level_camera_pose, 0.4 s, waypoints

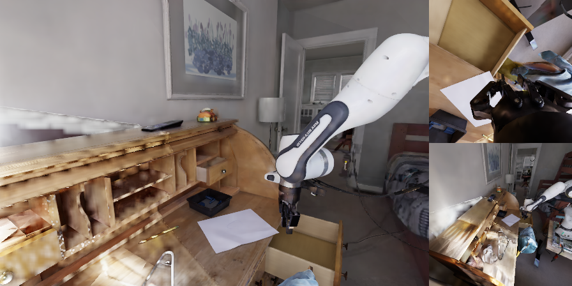R 260 470 685, -2 100 -4, 5 -4 -100, 42. Camera 543, 0 21 98, 100 1 0
R565618421498600496505496400042

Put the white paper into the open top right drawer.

R532623425500600500539500408042
